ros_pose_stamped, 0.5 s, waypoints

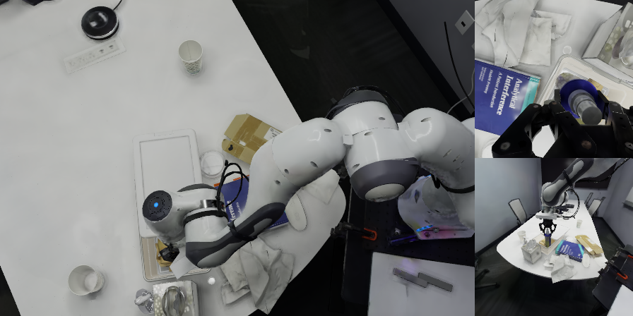R 631 227 199, -16 14 -98, 74 67 -2, 50. Camera 486 355 1483, 5 -31 -95, -99 -15 0
pose: {position: {x: 0.6312, y: 0.2267, z: 0.1995}, orientation: {x: -0.405, y: -0.908, z: -0.034, w: 0.102}}
gripper: {position: 0.0500}

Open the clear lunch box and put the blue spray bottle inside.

pose: {position: {x: 0.6432, y: 0.2318, z: 0.1527}, orientation: {x: -0.410, y: -0.906, z: -0.043, w: 0.096}}
gripper: {position: 0.0107}
